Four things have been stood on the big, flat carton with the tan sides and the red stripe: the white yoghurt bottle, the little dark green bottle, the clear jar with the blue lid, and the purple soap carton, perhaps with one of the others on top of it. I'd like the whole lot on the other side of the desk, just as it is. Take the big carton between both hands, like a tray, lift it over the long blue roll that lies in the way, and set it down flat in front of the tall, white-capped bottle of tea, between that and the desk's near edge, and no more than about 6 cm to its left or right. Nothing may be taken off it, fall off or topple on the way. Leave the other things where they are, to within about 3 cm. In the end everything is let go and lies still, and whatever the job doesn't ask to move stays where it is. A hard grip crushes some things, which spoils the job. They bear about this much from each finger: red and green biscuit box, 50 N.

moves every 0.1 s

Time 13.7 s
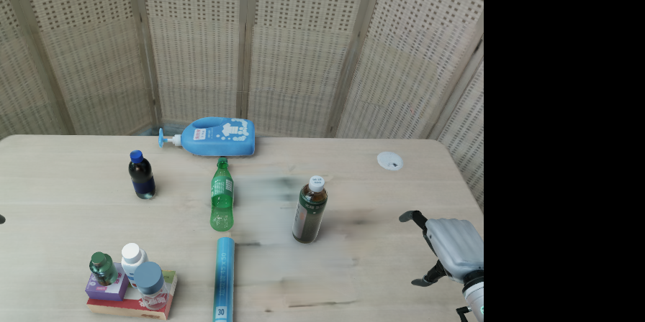C548 R584656342437573526492460591102e613578266 L402642329538582542490458590099e379570257

R495501501496501502460 L500502501497501499460
R491503501493502504460 L501504501494502499460
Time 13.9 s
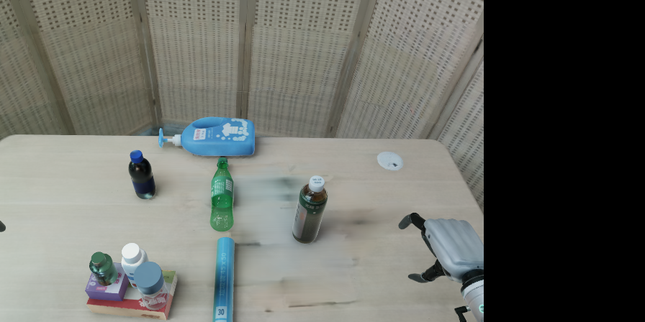C548 R583656342436573525494463593071e613577267 L402643330540583539491461592068e379569258

R478505503490502505460 L501506502491503499465
R469508503488503506480 L502509503489503498485
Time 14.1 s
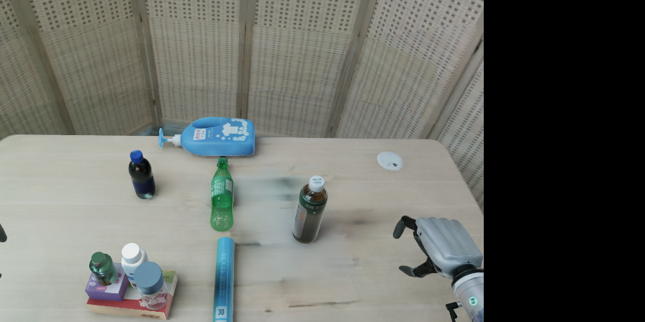C548 R578658342434573520496470595044e613576269 L403644330542585533492467594046e380565260

R465507503489502507491 L501509503490503498493
R467507501489502506500 L501508503491503498500
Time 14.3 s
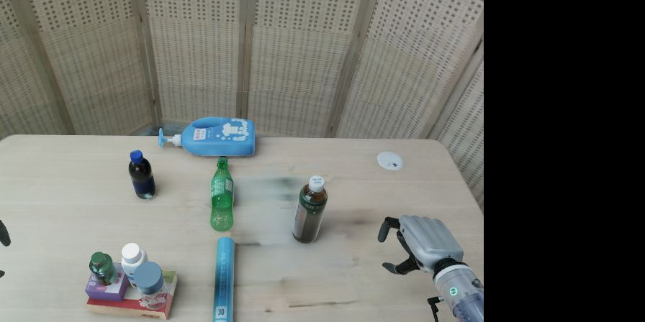C548 R572659343432571516499478597038e612575273 L404646331544586526493474596041e380562263

R465507501489503506500 L500509503491503499500
R462507501489503507500 L499509504491503499500
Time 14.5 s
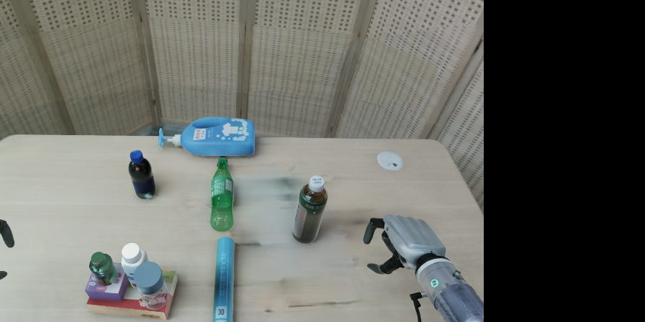C548 R565660343429570512502485599038e611576277 L404648331546586520495480598041e381560265

R474506500493502505500 L499506503494502500500
R473505499493502505500 L498506503494502500500
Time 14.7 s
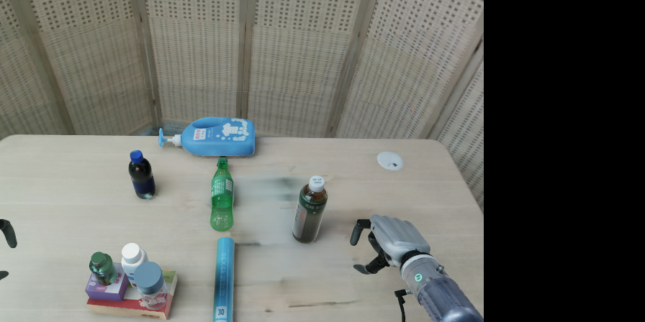C548 R559662342427568509503491600038e609577280 L404649332547587515496485599041e382558267

R469507498490502505500 L500508502492503498500
R461506499489502507500 L499510503491504499500
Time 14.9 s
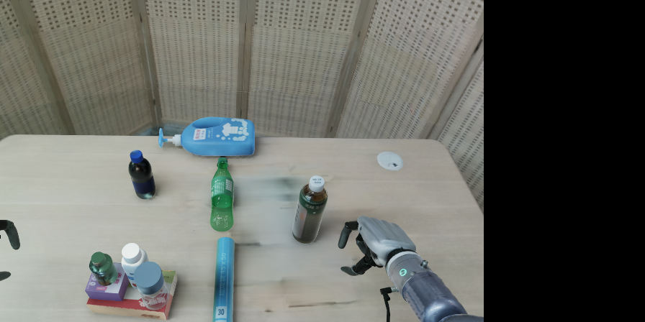C548 R553663342425566505505498600038e607578285 L404651332549586509498491600041e382557269

R474504499493502504500 L499507503494503500500
R473504499493502504500 L499506503493502500500
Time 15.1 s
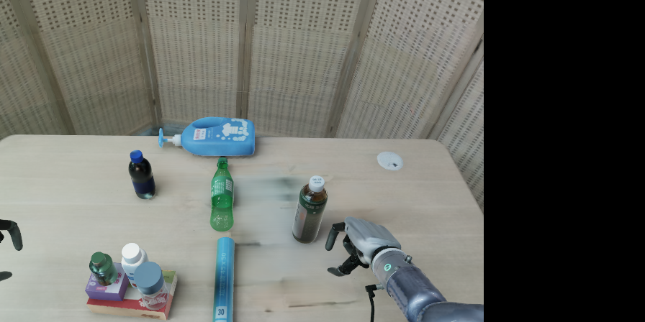C548 R548664342423564503506503600038e605580289 L404652333550586504499495600041e383556270

R469507498491503505500 L500508503492502499500
R461507497489502506500 L499509504491503499500
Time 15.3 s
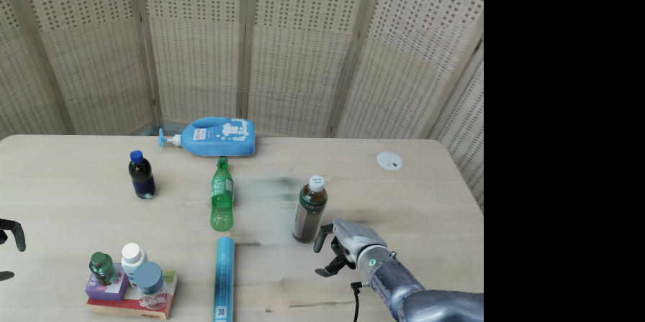C548 R541666341421561500508511599038e601581293 L405654333552586498501501600041e384555272

R474505497492501504500 L499506502494503500500
R474504498493501504500 L498506503494503500500
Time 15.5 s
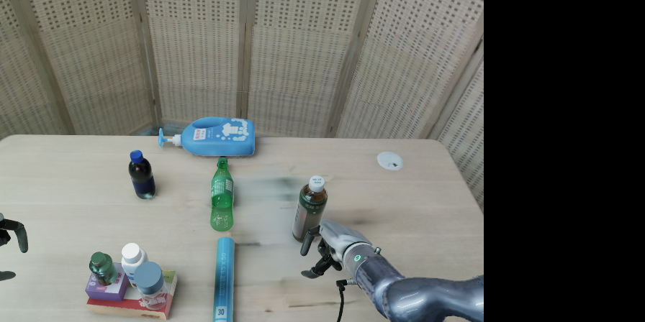C548 R535667341419559497508516598038e598581298 L405655334552585493503506600041e385554274

R470507498491503505500 L499508503492503498500
R463507497490502506500 L499510504491503500500
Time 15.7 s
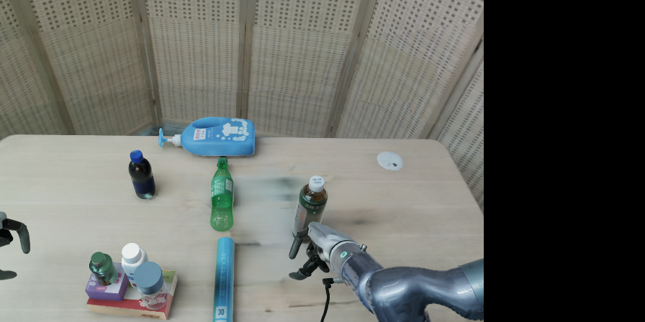C548 R529668340417556495509523597038e594583301 L404656335554583488505512599041e385554276

R475505498493502504500 L500507503494503500500
R474506497492502504500 L501507503494503499500
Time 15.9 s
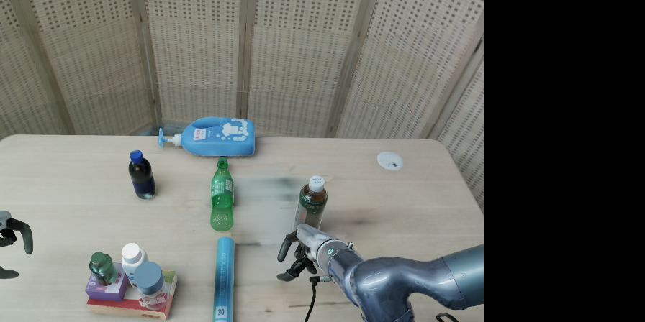C548 R525669339416554493510527596038e591583303 L405657335554583484506515599041e386554278

R469508497491502505500 L499509503492503499500
R463509496490502506500 L500511503491504499500
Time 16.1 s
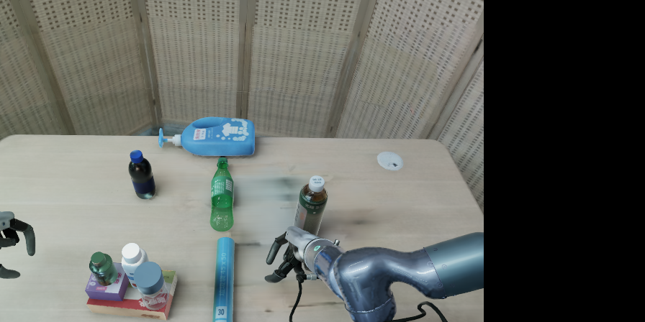C548 R517671339414550491511535593038e587584307 L405659336555580477508522597041e387554281

R474506496493501504500 L499508503494503500500
R474506496495501502500 L500509503494503500500
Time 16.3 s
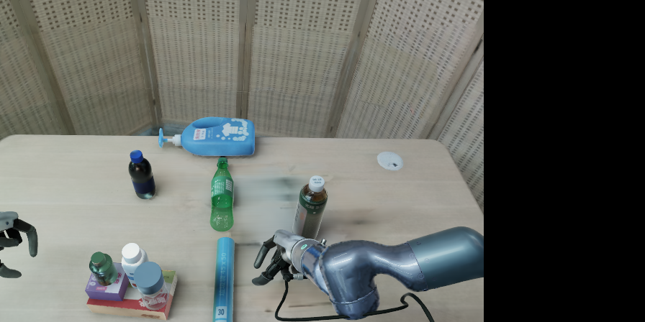C548 R512673338412547490511540591038e583586309 L405661336555579472510526596041e388555284

R470509497496501501500 L501511504492502499500
R463511495496500502500 L501514505492504499500
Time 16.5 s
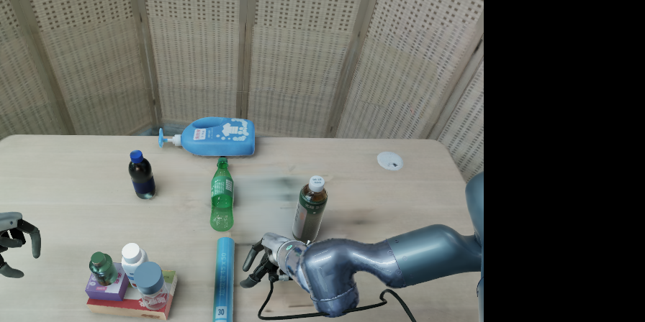C548 R506675337412546488510542590038e577588311 L405663337556576467512532594041e389557287

R475508497 L500510503495503499500
R476508497 L502519506497502500500
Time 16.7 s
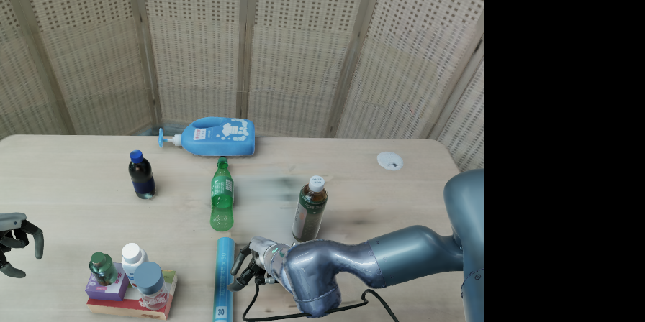C548 R501676336412545487510544589038e574590312 L405665338556575464514534593041e390559289

R472511498 L505530509
R466513495 L508535510498501500500
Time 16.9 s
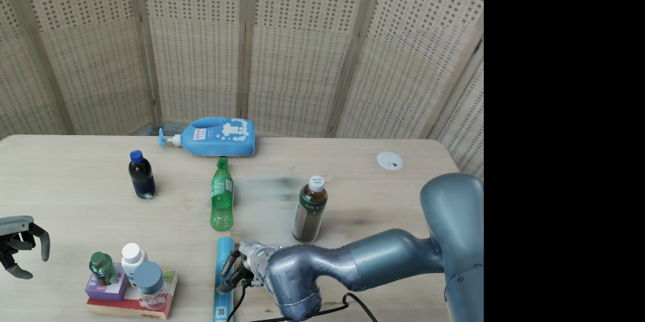C548 R495679336412545488510544589038e567594313 L406672340556574463514536592041e391565292

R475509497 L507526508498501499500
R481509498 L508521505
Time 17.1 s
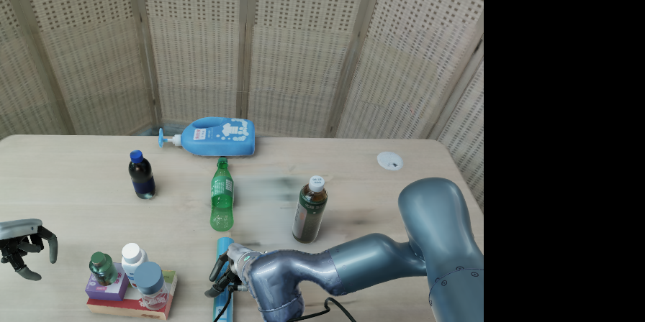C548 R490681335412545488510544589038e562596314 L407676342556573462514537592041e392570294

R484509500 L510519503
R484509499 L511517502
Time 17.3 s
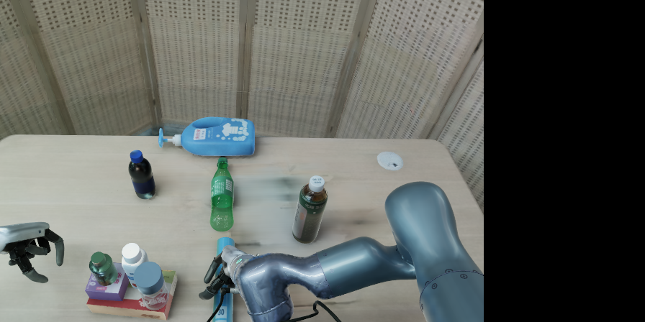C548 R487683335412545488510544589038e559598313 L409680342556573461515537592041e392573295

R487506500 L508513502
R489505499 L506510501
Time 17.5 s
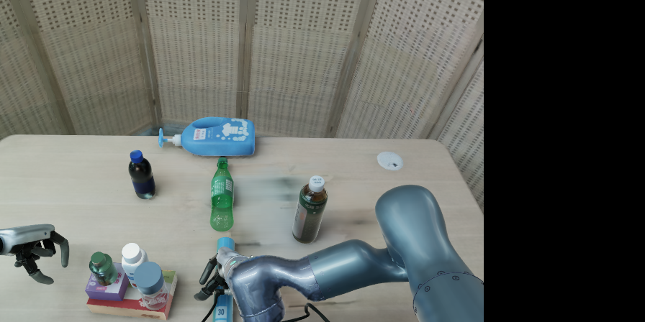C548 R485684335412545488510544589038e557599313 L410682342556573461515537592041e393575295

R491504499 L505509501
R492503500 L504508501
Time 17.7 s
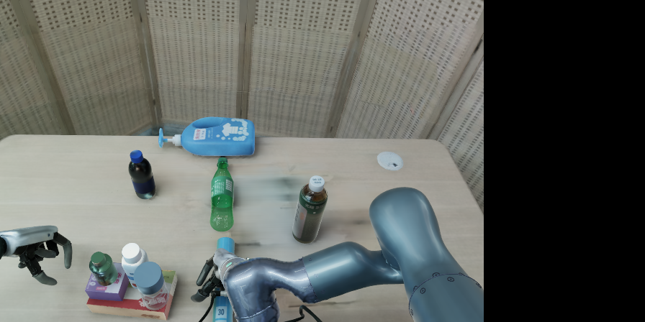C548 R484685335412545488510544589038e555600313 L411683343556573461515537592041e393576295

R493503500 L503507501
R493503500 L503506501
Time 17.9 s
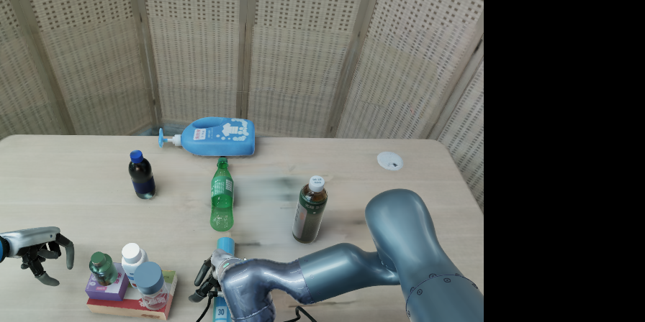C548 R482686335412545488510544589038e554600313 L412685343556573461515537592041e393577295

R493503499 L503506501
R494502500 L503506501
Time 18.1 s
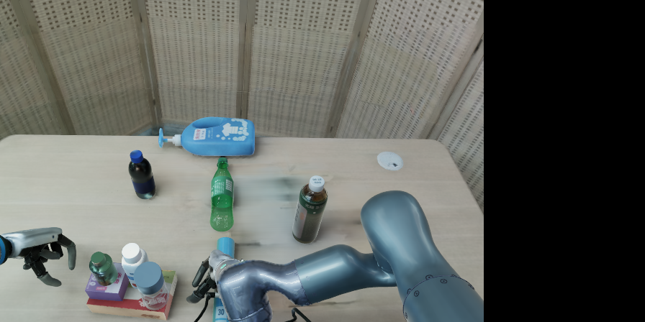C548 R481686334412545488510544589038e553601313 L413686343556573461515537592041e393578295

R496501500e494496502 L502504500
R498500501e496495503
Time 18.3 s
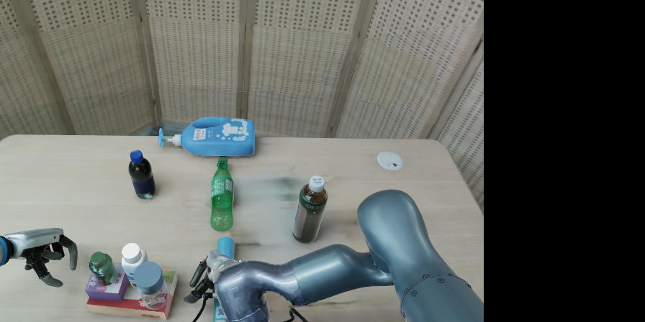C548 R480686334411545488510544589038e552600313 L413687343556573461515537592041e394579296

hold
hold
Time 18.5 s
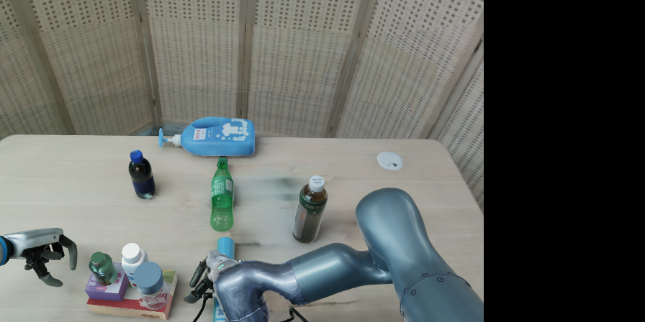C548 R480686334412545488510544589038e551600313 L413687343556573461515537592041e394579295

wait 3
R501500500500500499500
R501502500499498496500 L502501500
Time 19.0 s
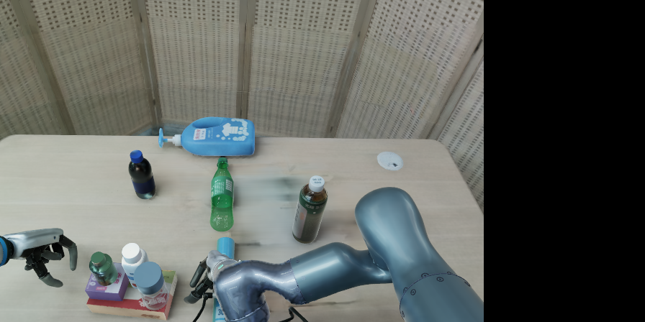C548 R480687334412546487510544589038e551599313 L413687343556573461515537592041e394579295

R501503500499496494500 L504503500
R499501501500497495500 L505503499
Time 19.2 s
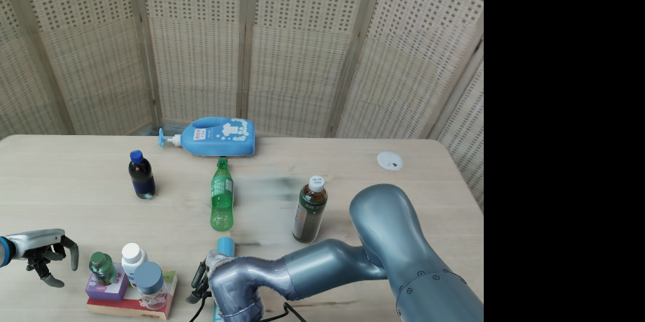C548 R481687335415550485510544589038e549598314 L414687343556573461515537592041e394579295

R499501500500497496500 L504503499
R487509501499498497500e479497500 L515509498
